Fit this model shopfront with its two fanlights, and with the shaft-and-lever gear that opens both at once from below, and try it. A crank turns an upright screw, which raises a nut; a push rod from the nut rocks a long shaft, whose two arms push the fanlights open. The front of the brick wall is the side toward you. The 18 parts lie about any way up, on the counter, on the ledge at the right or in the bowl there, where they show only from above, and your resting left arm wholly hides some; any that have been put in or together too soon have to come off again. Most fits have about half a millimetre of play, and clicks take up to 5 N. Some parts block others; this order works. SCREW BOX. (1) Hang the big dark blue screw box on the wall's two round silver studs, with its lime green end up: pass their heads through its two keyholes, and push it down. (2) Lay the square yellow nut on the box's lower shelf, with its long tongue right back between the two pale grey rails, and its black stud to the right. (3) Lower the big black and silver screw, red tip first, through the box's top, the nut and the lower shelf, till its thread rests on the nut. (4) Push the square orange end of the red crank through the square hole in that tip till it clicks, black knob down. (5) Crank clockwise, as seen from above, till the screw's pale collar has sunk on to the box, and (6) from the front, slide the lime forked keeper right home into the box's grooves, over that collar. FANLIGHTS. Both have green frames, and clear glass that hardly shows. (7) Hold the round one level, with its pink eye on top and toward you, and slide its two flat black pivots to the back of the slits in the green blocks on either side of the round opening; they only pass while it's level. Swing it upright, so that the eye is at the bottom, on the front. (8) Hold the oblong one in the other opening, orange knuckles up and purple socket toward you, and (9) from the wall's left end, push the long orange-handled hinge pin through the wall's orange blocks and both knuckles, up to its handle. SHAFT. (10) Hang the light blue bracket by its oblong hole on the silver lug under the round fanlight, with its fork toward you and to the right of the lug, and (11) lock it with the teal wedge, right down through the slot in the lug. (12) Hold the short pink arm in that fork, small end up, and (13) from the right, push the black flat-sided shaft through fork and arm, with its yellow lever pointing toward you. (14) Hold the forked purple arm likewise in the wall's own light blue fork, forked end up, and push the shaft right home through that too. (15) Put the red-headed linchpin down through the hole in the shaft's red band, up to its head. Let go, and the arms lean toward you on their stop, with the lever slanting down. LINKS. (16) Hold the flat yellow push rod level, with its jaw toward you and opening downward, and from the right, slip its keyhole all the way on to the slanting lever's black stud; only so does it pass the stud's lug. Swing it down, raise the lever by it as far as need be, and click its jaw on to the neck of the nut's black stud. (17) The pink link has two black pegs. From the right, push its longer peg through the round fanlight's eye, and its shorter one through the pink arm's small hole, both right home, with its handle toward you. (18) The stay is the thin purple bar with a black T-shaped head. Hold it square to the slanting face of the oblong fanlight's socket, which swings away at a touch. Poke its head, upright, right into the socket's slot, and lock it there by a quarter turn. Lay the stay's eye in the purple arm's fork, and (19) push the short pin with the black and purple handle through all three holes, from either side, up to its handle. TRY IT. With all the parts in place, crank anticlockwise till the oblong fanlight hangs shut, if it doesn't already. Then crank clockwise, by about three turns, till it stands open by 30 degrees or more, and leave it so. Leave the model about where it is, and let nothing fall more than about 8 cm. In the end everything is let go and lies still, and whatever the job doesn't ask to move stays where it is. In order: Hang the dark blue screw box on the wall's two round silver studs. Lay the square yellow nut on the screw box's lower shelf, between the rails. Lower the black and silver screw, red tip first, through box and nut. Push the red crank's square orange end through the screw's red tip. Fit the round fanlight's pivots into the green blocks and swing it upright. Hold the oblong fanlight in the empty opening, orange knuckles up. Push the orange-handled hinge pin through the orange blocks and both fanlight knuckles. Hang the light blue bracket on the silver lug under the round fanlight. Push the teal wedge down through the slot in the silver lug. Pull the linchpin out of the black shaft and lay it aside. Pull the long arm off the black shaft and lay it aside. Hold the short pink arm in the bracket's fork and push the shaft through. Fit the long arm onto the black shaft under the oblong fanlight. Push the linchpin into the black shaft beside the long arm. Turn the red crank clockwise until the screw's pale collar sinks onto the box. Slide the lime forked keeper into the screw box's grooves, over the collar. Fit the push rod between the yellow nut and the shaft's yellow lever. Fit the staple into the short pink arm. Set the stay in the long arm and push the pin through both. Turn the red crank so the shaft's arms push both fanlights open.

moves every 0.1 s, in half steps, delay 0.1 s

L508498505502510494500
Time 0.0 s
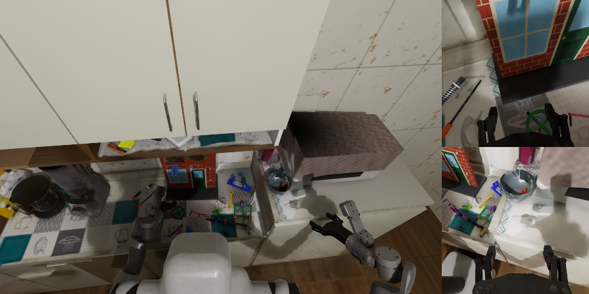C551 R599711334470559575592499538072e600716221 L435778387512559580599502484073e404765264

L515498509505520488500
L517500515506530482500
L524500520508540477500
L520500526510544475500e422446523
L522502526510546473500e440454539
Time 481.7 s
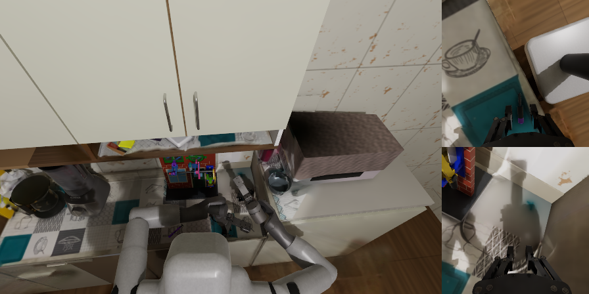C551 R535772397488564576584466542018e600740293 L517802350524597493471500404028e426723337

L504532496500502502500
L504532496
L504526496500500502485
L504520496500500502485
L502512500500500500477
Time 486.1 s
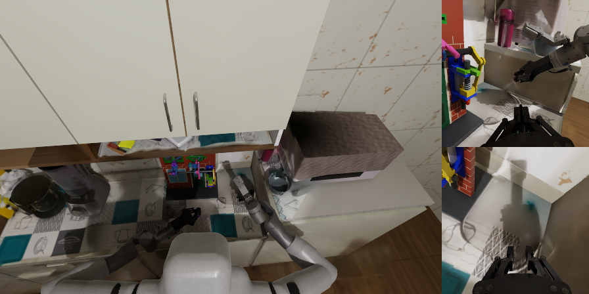C551 R535772397488564576584466542018e600740293 L478753365580492559556473421004e369729276

L446458524496490450497e510526479
L444462525498490450497
L444462523500492452497
L450470522504492458497
L456476518505492464497
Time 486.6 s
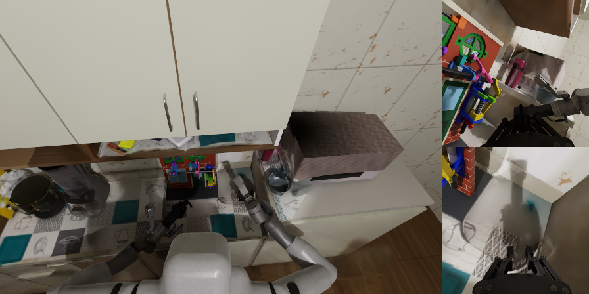C551 R535772397488564576584466542018e600740293 L465743370566462565545451425004e371734273

L467484515504494474497
L475490512504496482497
L487494507503498490497
L496496502
L498496500
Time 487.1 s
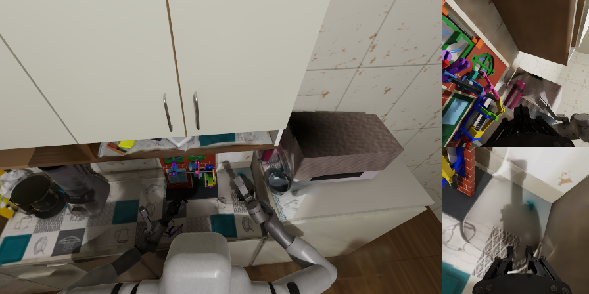C551 R535772397488564576584466542018e600740292 L459741373555449566538445426004e375741272

L498496500
L498496500
L498496500
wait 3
R484494495508494505515
R467488489515488509515
R444486473523480512509
R425480464531474517500
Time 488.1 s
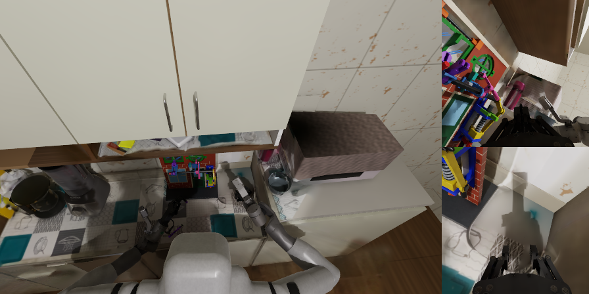C551 R529769397480556580583467544032e602739290 L459740373555449566538445425004e375741272

R414484451533470519500
R412486446533468517500
R409486436533468517500
R407486432533470519500
R404488424533468519500
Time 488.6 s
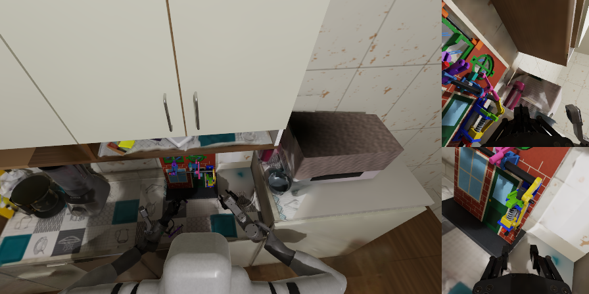C551 R504760383447517583574462555032e604740283 L459740373555449566538445425004e375741272

R402488420533468519500
R404488424532468521500
R406486428532468521500
R422488449529472518500
R437488467527474518500
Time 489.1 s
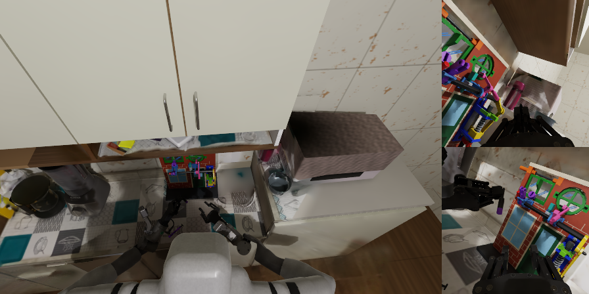C551 R479754364425481563564456563032e597747283 L459740373555449566538445425004e375741272

R457488490521480514500
R470494503513486509500
R477492512508494505500
R477492514
R485494509
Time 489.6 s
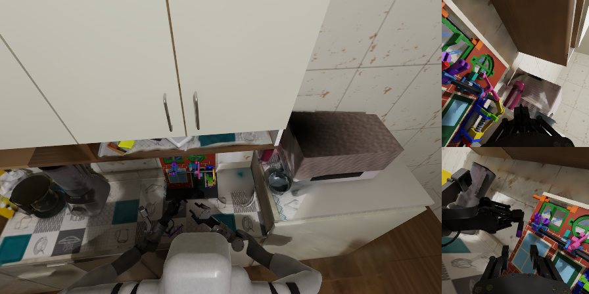C551 R471751364421468552561454564032e590753288 L459740373555449566538445425004e375741272

R496498502
hold
hold
R496502502495504508500
R490500505493510515500
R486502503491512517500
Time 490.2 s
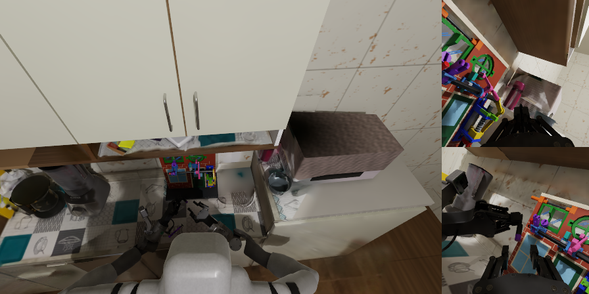C551 R470750366423466554564457564032e587754289 L459740373555449566538445425004e375741272

R486504501491512517500
R481500508493506509500
R477494514
R480486520
R480484520
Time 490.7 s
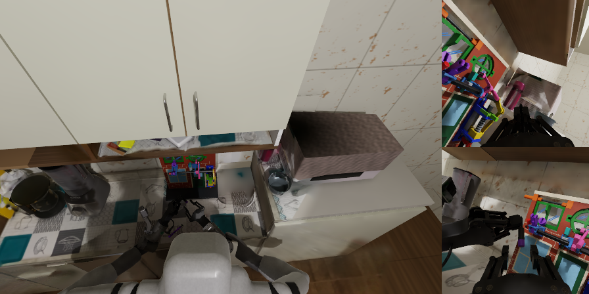C551 R464750368430462561571467562032e579759288 L459740373555449566538445425004e375741272

R485488517502502500486
R489492513502502500486
R493496509500500500473
R497496508500500500480
R498498502500500500492
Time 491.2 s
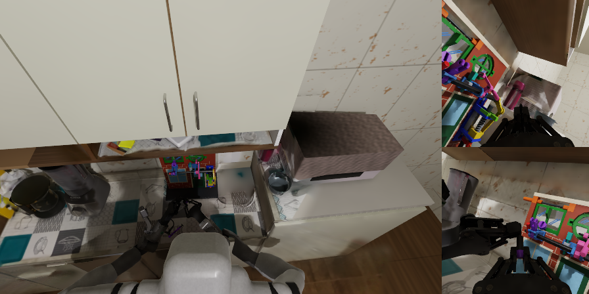C551 R462748371430462561572467561009e577760291 L459740373555449566538445425004e375740272

R498500500500500500492
R498500500500500500492
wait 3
L500502498500500502514
L500502498500500502512
L498502498500500500509
L496504498
L492508495
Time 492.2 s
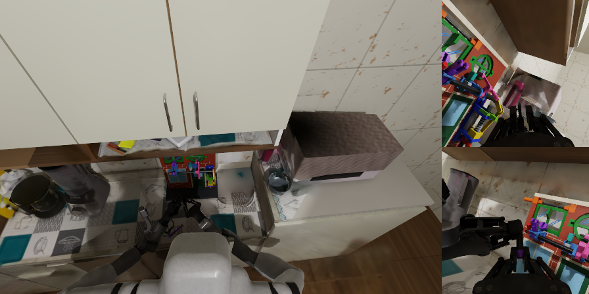C551 R461747371430462561572467561009e576760291 L459740372556449565538446425015e375740272

L487510491
L479518484
L476522480
L474524478
L474522478
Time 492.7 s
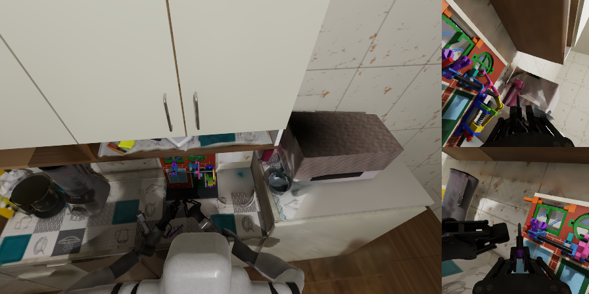C551 R461747371430462561572467561009e576760291 L455744367556448565538446425015e374739270

L483516487
L492508497
L496502502
L496500504
L496500504
L496500502
L496502502
hold
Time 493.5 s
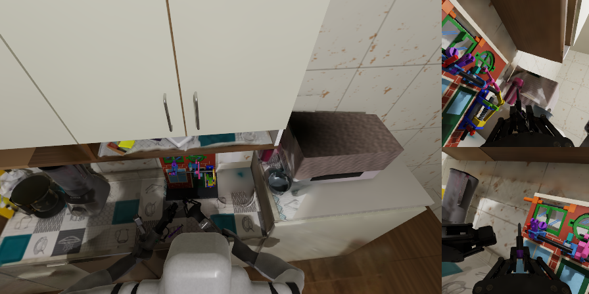C551 R462748371430462561572467561009e576760291 L453746365556449566538446425015e373737268

hold
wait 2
L498514500499498510509
L496528498498498520509
L487556491497498534506
L479578486498496546500
